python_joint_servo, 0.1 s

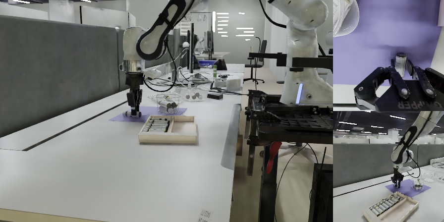R joints 5 47 0 -99 3 146 1, 653 49 24, -2 1 -100, 1 100 1, 35. Camera 228 1377 306, 21 -96 -20, -98 -21 0
arm.servo_j([0.087, 0.816, -0.008, -1.732, 0.056, 2.544, 0.017])
arm.gripper.move(0.035)

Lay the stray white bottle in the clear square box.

arm.servo_j([0.100, 0.843, -0.019, -1.701, 0.058, 2.551, 0.048])
